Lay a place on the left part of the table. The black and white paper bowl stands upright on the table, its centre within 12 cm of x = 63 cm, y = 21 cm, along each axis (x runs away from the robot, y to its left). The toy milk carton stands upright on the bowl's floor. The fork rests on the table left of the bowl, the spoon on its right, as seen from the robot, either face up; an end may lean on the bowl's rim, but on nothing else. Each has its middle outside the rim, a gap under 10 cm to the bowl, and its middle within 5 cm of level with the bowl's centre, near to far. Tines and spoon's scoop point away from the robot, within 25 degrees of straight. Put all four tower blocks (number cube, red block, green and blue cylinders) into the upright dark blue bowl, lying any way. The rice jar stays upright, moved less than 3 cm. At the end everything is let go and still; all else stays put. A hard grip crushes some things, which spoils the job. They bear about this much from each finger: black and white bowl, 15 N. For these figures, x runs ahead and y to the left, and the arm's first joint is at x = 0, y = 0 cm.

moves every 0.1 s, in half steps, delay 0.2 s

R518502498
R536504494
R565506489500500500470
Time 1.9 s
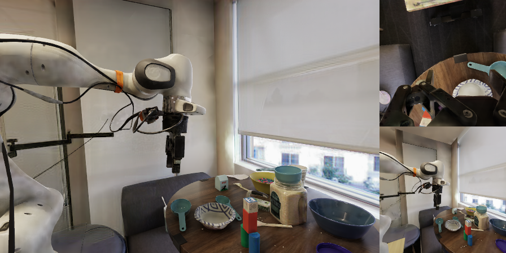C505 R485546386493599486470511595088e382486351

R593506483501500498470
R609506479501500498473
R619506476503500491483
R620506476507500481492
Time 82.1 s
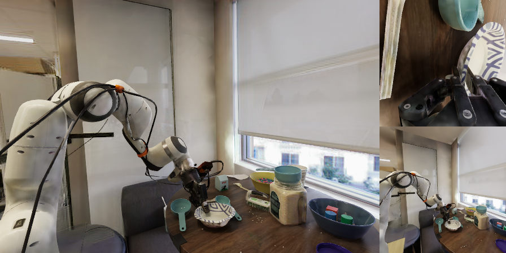C505 R513598423539569438536427442015e425491381

R504500501
R504502499
R503502497
hold
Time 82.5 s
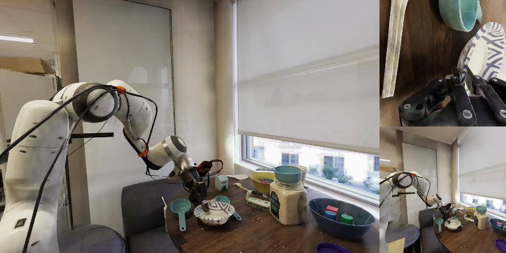C505 R513598424538568437536427442015e425492382

hold
hold
hold
hold
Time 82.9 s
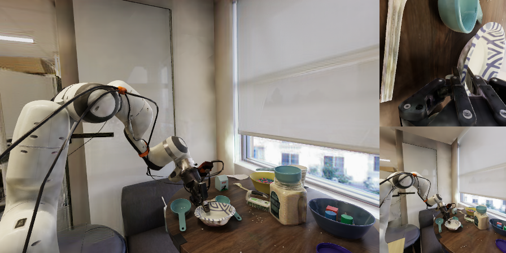C505 R514598423538568437536426443015e426492382

hold
R501492496495500496500
R505486493488500492500
R503482492488500492500
R503482499491502495500
R501472504
R501460509501502498500
R499450527504500501500
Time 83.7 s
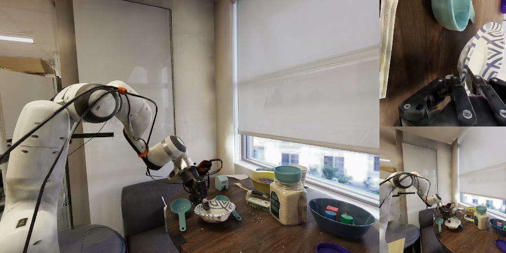C505 R514595422540563434533422447015e425492383

R494444542505500504500
R485442561506500506500
R476446576509502510500
R470454585511502512500
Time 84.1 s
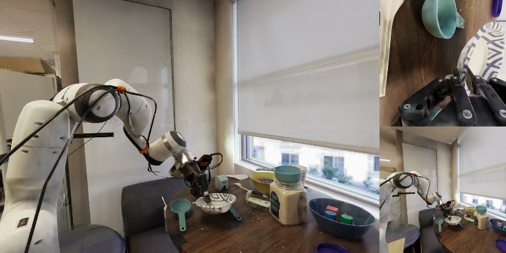C505 R515586429542563435532422445015e425492383

R472472592512502515500
R474490599512502515500
R478502600510502514500
R479512603509502516500
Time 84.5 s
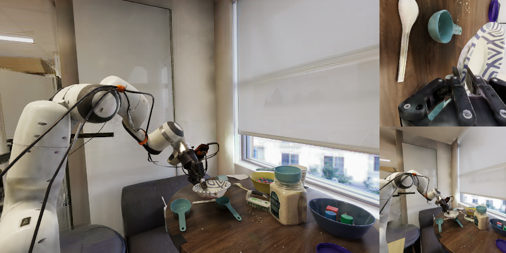C505 R512579441541567439534426442015e425493387

R478516605509504516500
R480516607511504517500
R480516607509504516500
R479518609510504514500
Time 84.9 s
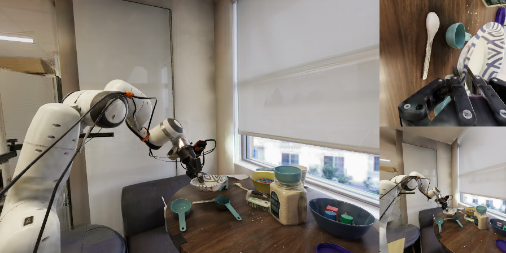C505 R509579455539571441536429439015e428498393

R478520607508504513500
R479532603506504513500
R480546601505504510500
R482552593503506510500
